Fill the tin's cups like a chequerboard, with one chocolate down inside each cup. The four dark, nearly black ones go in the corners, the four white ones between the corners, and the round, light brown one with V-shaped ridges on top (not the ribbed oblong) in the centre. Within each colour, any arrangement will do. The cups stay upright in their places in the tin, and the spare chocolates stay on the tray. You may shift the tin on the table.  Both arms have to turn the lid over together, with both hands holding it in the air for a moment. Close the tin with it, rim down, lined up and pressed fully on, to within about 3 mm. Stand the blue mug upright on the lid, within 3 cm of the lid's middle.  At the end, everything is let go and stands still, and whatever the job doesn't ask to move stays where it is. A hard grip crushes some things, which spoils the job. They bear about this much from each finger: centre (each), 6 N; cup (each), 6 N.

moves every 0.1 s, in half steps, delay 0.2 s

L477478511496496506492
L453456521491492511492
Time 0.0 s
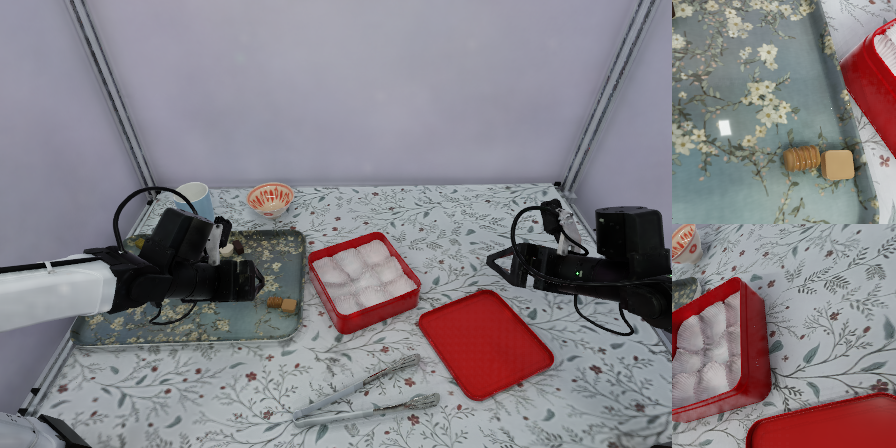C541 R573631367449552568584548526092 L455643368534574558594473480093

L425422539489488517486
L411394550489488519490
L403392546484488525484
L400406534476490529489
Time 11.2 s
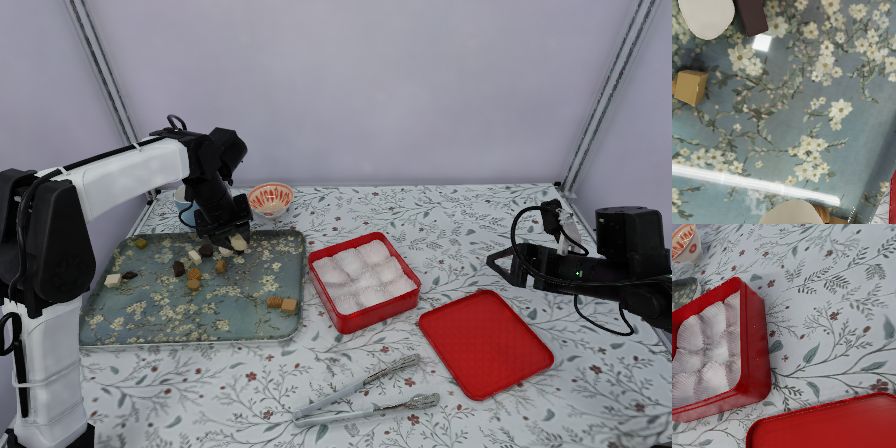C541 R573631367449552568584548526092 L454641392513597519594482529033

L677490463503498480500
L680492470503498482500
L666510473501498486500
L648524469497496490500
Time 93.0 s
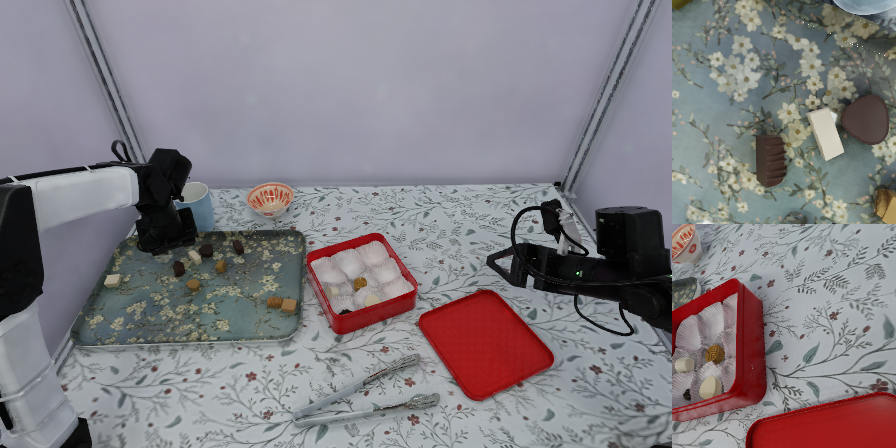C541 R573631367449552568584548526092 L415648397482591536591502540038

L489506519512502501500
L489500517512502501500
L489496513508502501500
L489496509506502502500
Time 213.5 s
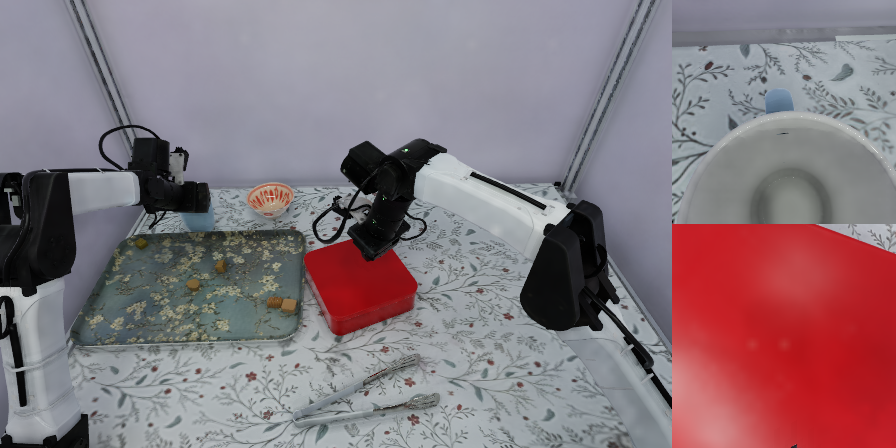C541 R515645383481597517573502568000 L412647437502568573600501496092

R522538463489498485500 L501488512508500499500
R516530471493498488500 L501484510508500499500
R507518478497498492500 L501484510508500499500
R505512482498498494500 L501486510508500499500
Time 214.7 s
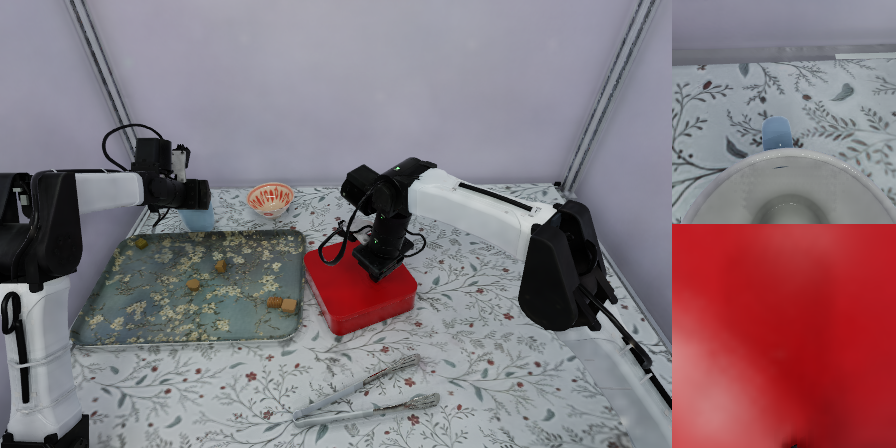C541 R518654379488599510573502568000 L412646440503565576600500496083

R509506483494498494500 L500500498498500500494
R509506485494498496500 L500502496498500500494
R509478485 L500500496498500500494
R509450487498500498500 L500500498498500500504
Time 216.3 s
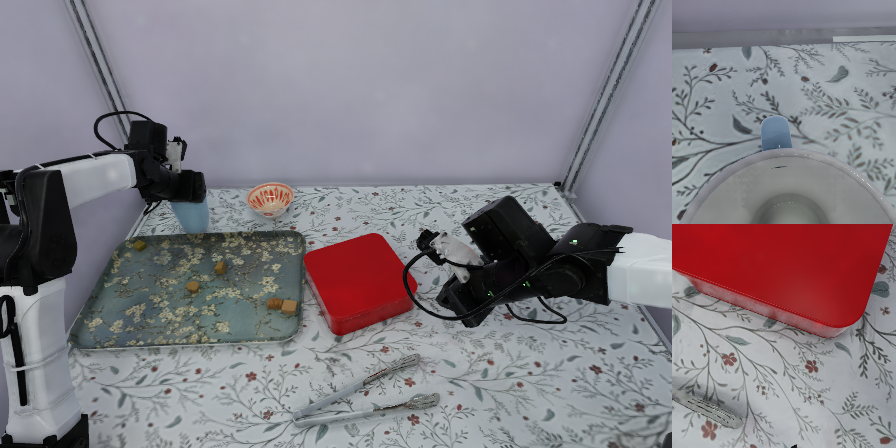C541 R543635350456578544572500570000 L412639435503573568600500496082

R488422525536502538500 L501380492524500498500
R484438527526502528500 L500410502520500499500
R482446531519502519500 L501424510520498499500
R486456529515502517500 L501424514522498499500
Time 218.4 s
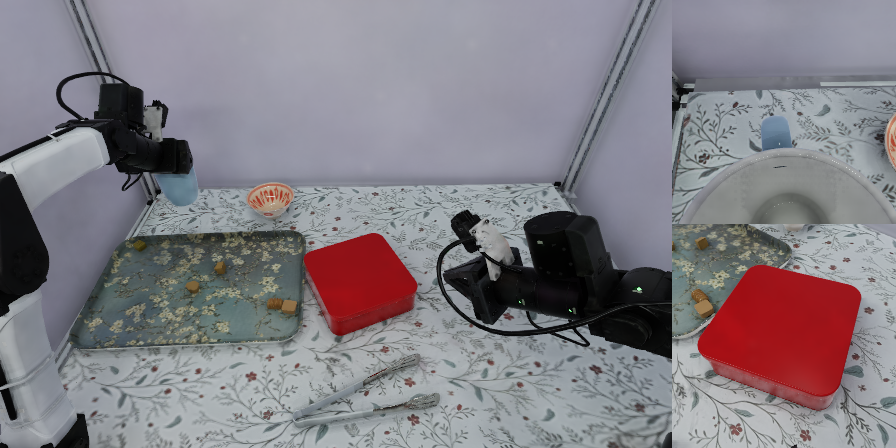C541 R542622352440551562572500569000 L412617432503565576600500497082

hold
hold
hold
L525498486502506500500
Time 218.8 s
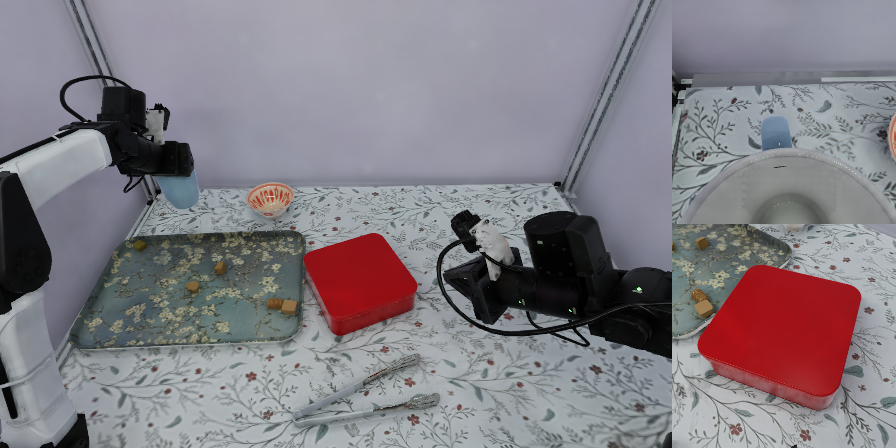C541 R542622352440551562572500569000 L412619432503566575600500497082

L550496475502512500500
L587494456504520500500
L616488437504528498500
L637468425508532499500
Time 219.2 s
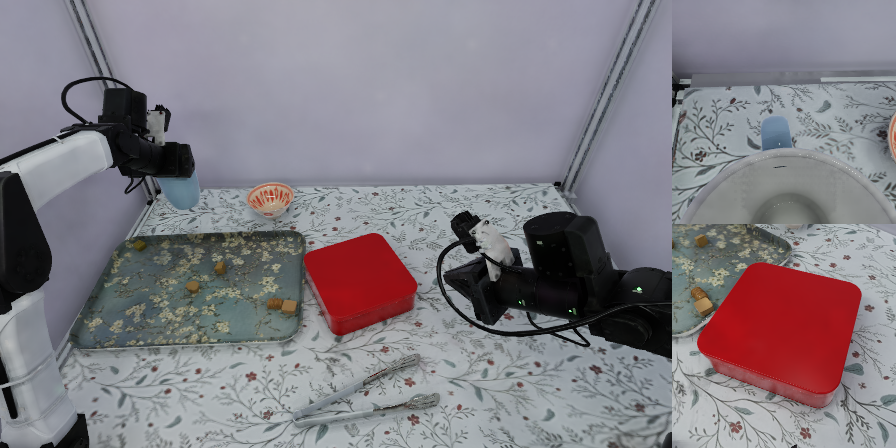C541 R543622352441551562572500569000 L413620431503566575600500496082

L639450427514534497500
L633446430516534495500
L627456430514532495500
L627468428510532495500
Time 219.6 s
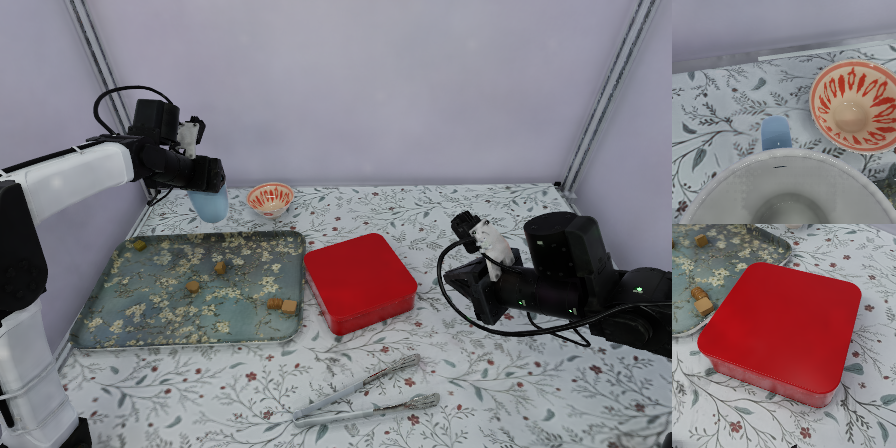C541 R543622352441551562572500569000 L433621422514567573598500481082

L627476426508532495500
L627478424508532495500
L625474426508532495500
L623470426510532493500
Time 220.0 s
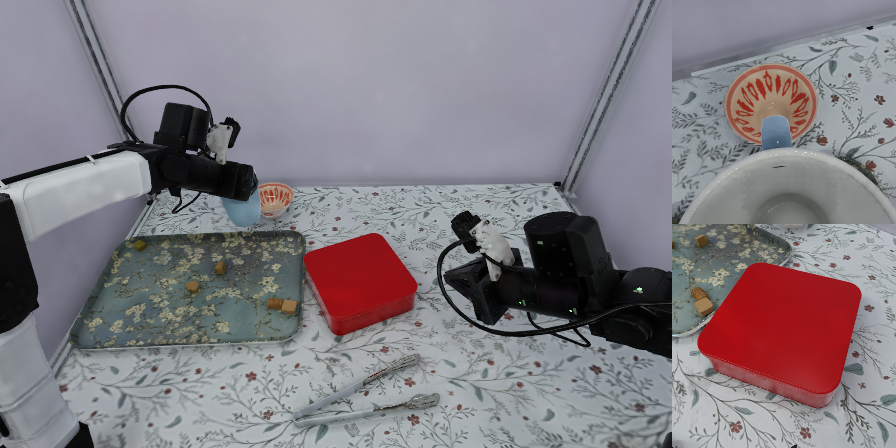C541 R543622352440551562572500569000 L453618414527564572594500465082

L623468426510532493500
L621470424510530493500
L621470424510530493500
L619470426508530493500
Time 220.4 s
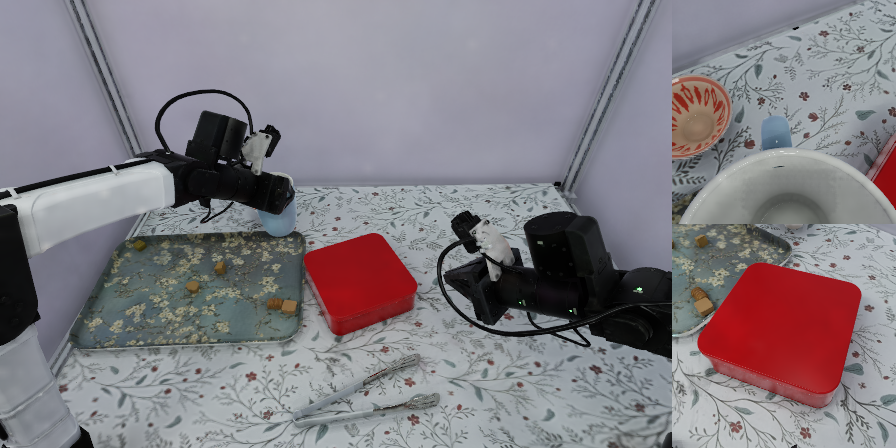C541 R543622352440551562572500569000 L473618404539562568587500450082

L619472430508530493500
L616472435508528495500
L620472440510528493500
L607488457506524496500
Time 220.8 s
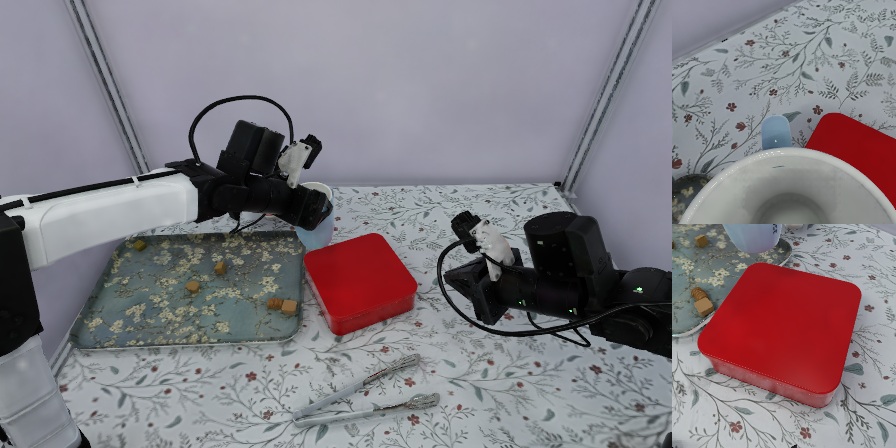C541 R543622352440551562572500569000 L491616393551560562578500437082

L588512468502520500500
L557532488498512504500
L534544496496506506500
L518542501496504506500
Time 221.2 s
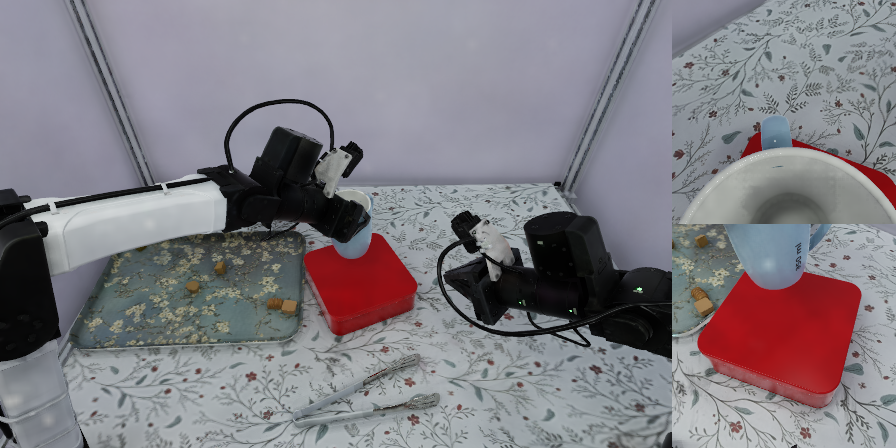C541 R543622352440551562572500569000 L507616385559558556569500428082

L516534503498504504500
L512516501
L512502499
L510494497
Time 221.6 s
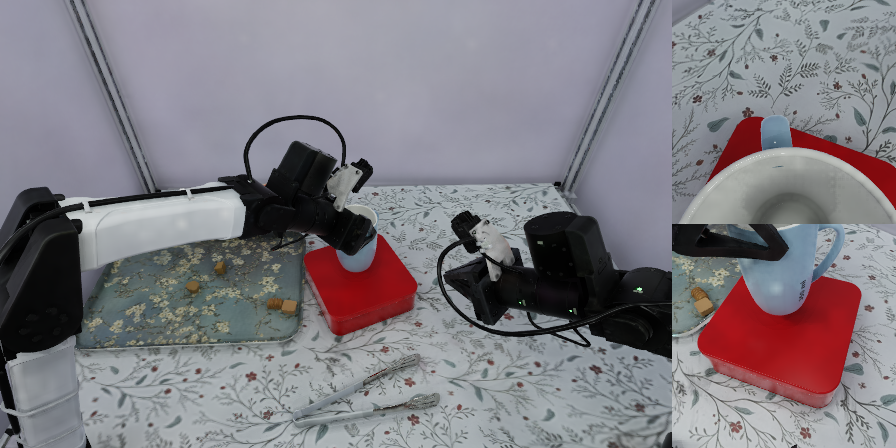C541 R543622352440551562572500569000 L509624385557563553569500427082

L510492497
L510492497
L510494497
L508494497
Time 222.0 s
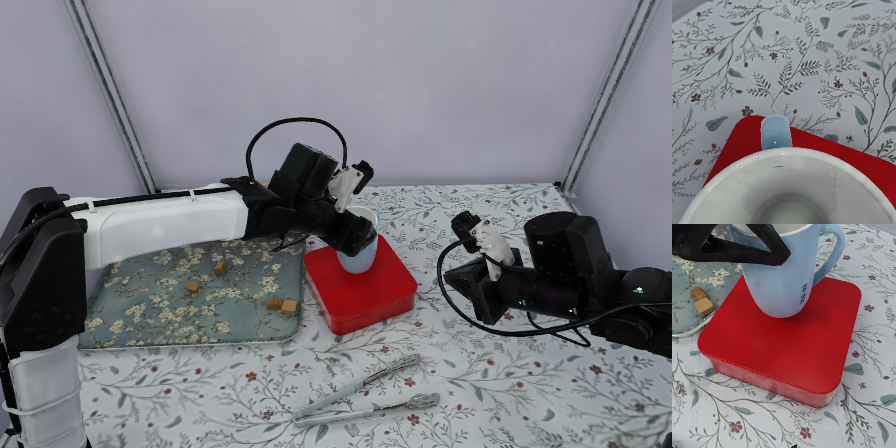C541 R543622352440551562572500569000 L510625386557563553569500427082

L506494498
L504496498
L502496498
L502498498
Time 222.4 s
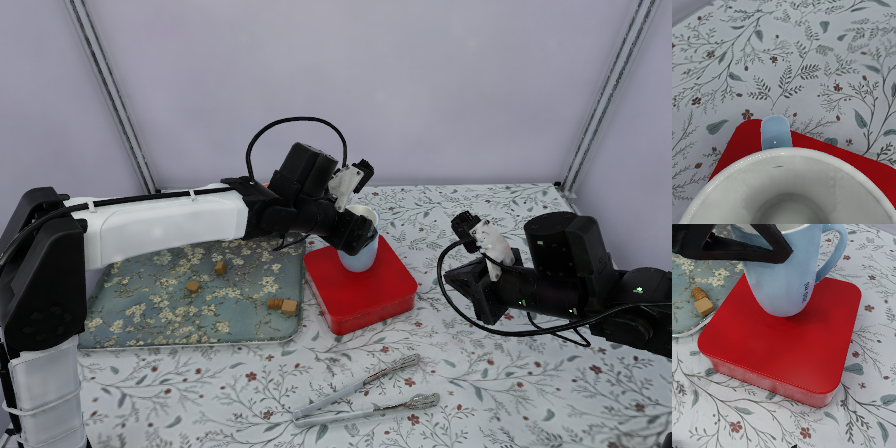C541 R543622352440551562572500569000 L510624386557562554569500427082

L502506500500500502500
L502514500498500504500
L502522502
L504530502496500506500
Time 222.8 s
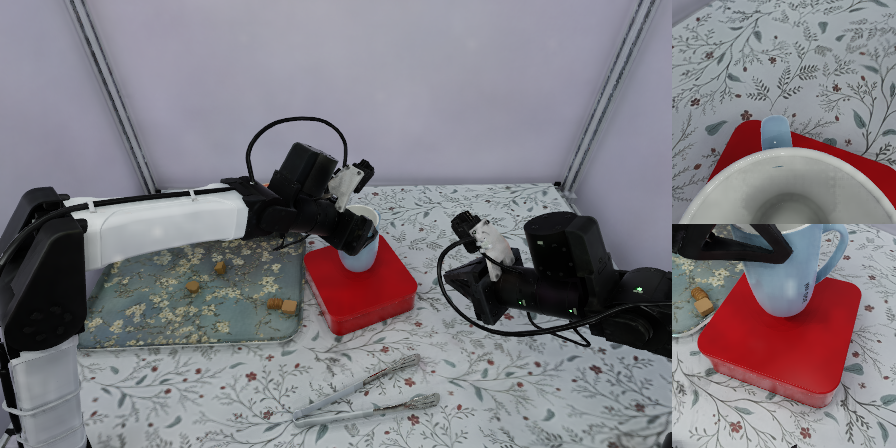C541 R543622352440551562572500569000 L510624386558562553568500427082

L502532502496500506500
L502532502496500506500
L502530502496500506500
L502528502496500506500
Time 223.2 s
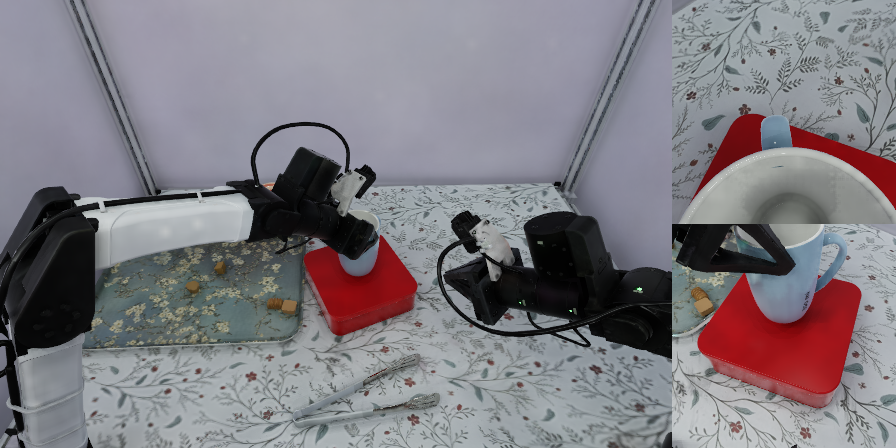C541 R543622352440551562572500569000 L510627386557564552568500427082

L502520502
L500512500
L498510498
L498510498
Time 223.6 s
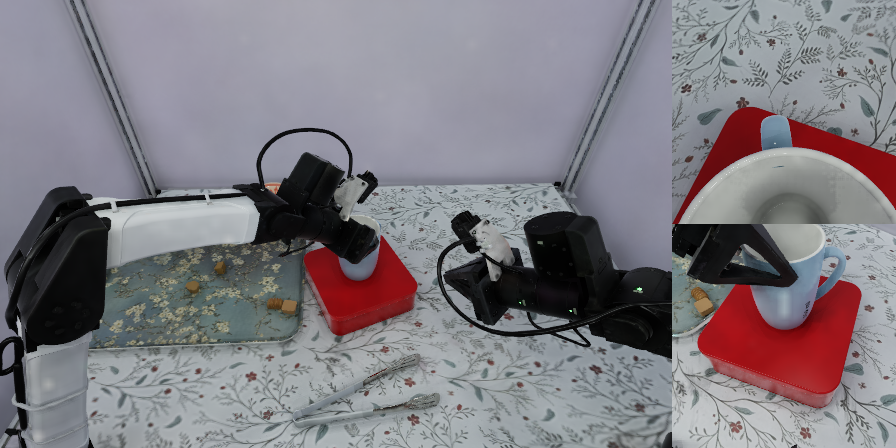C541 R543622352440551562572500569000 L511631387555565551568500427082

L498510498
L498510498
L498508498498500504514
L498508498498500504511
L498510498498500504509
L489532489493500508500
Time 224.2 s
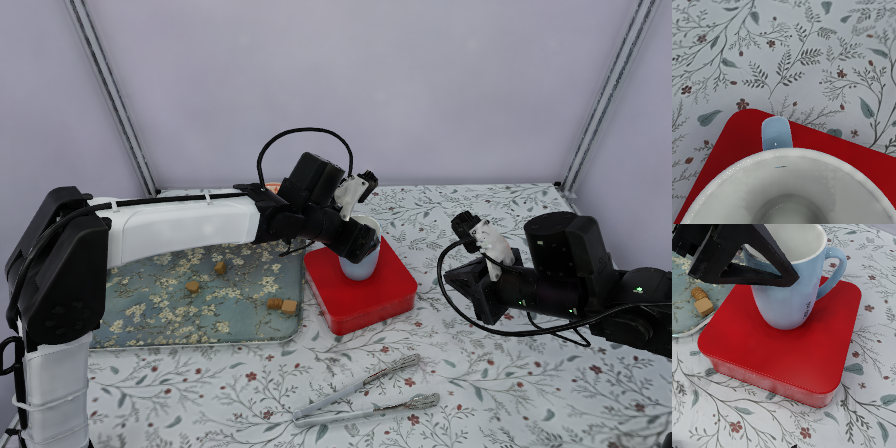C541 R543622352440551562572500569000 L511631387556565552568500427083

L483544485489500511500
L483544485489500511500
L473526476489500511500
L466506470491500509500
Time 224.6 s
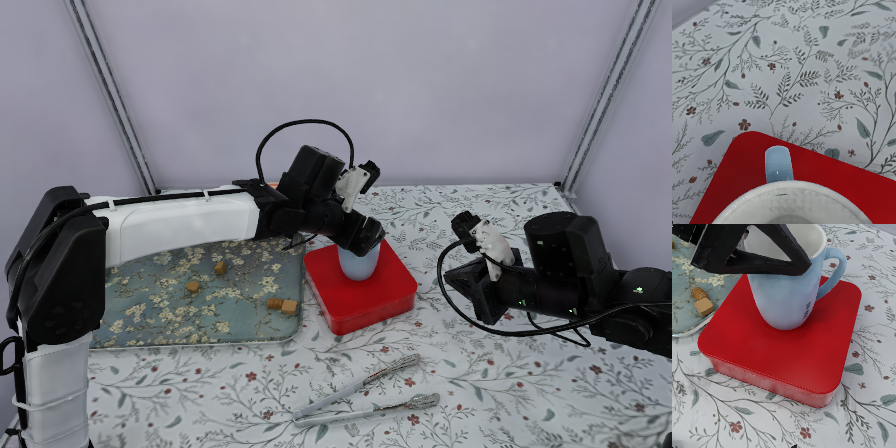C541 R543622352440551562572500569000 L513627388558561554568500427092

L460476463493500508500
L458440461
L451406455504500496500
L443398448504500496500
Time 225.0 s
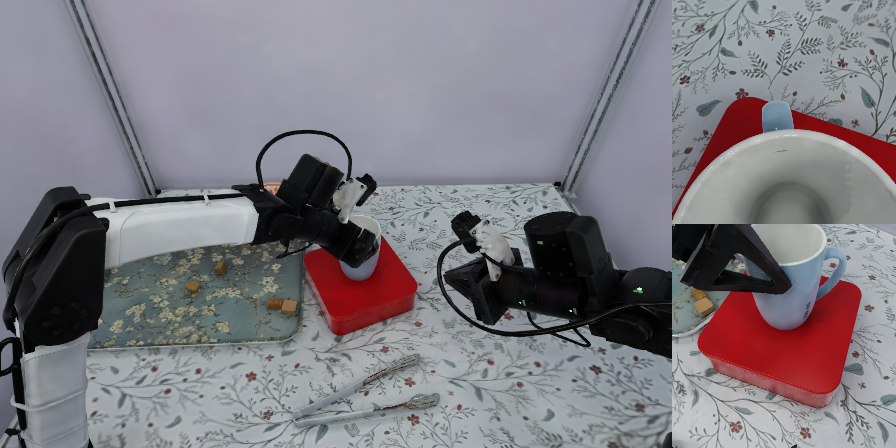C541 R543622352440551562572500569000 L509631385554567550568500427092

L439414446
L443430448
L451456457
L456472463
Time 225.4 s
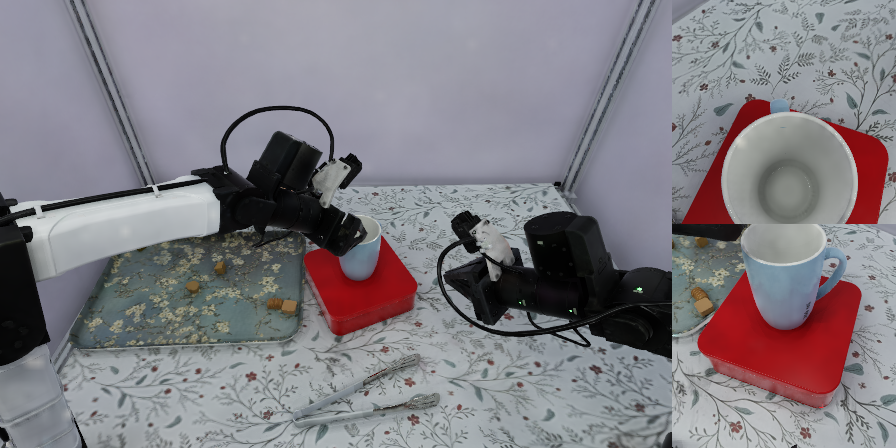C541 R543622352440551562572500569000 L504618380556564552568500426092

L468486474
L477494482
L483496487
L487494489
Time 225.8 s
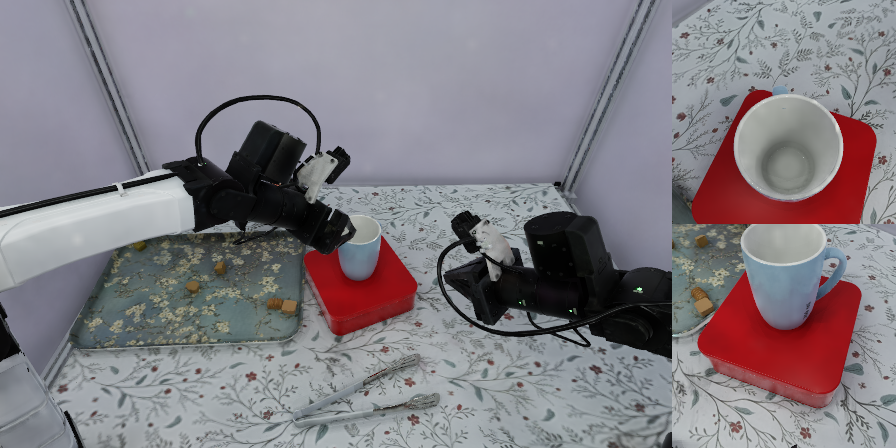C541 R543622352440551562572500569000 L499612375556565552568501426092

L487492491
L489488491
L488488493
L492490495
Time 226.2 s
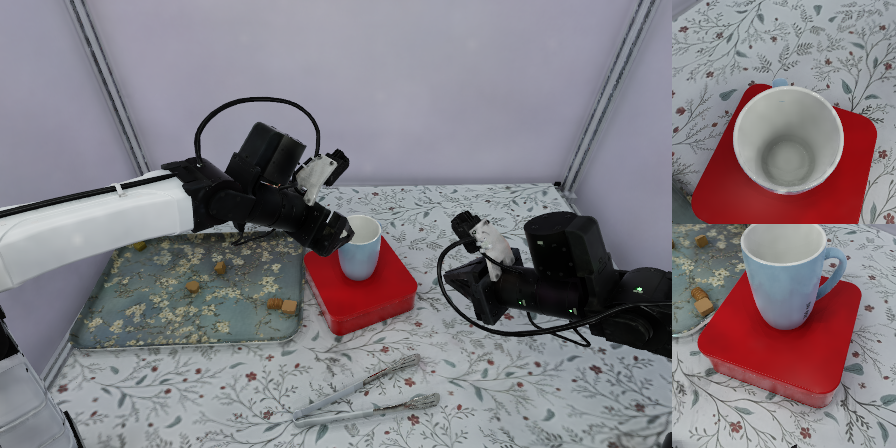C541 R543622352440551562572500569000 L498613374555566551568501426092

L496496498
hold
L500506500
L500504502
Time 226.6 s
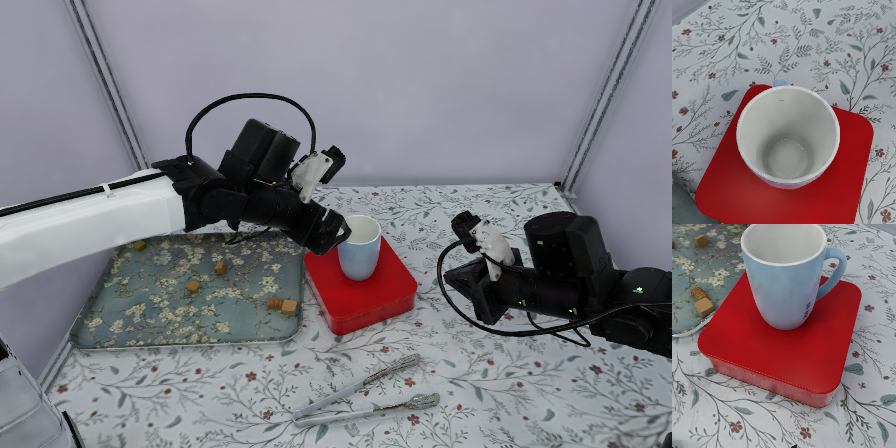C541 R543622352440551562572500569000 L497611373556565552568501426092

hold
hold
hold
hold
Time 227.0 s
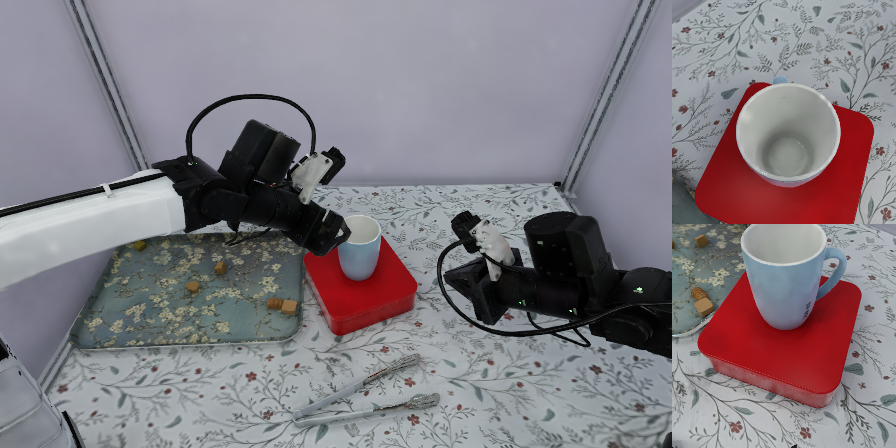C541 R543622352440551562572500569000 L497611373555566551568501426092

hold
hold
hold
hold
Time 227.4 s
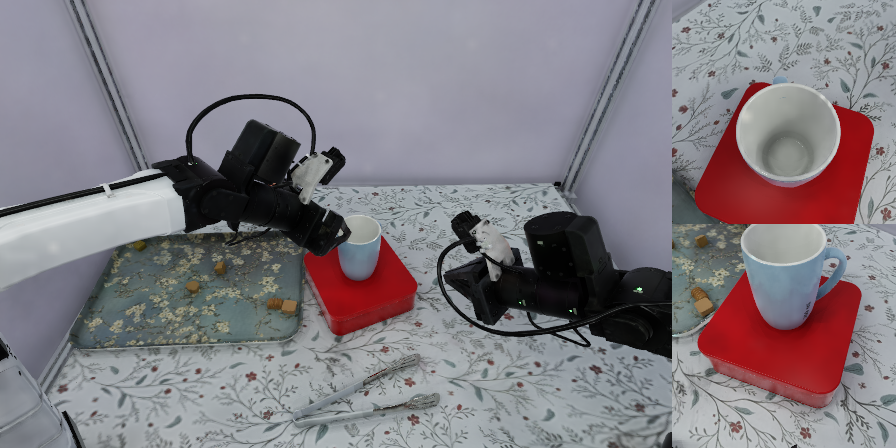C541 R543622352440551562572500569000 L497611373555566551568501426092

hold
hold
hold
hold
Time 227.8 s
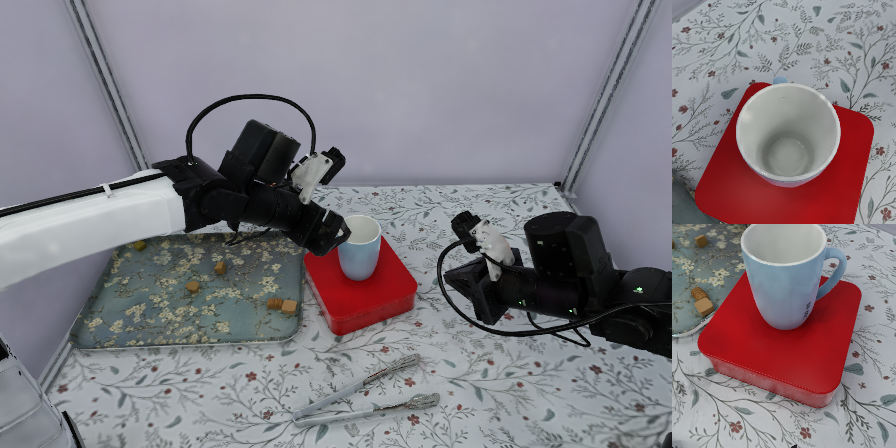C541 R543622352440551562572500569000 L497611373555566551568501426092

hold
hold
hold
hold
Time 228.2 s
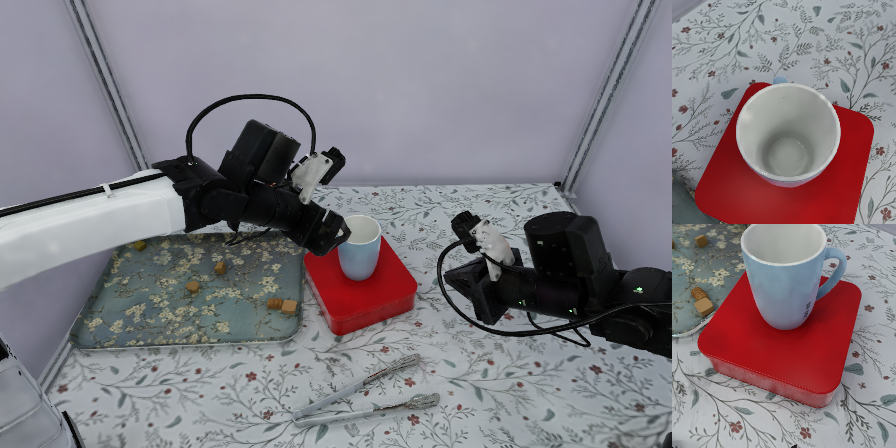C541 R543622352440551562572500569000 L497611373555566551568501426092

done
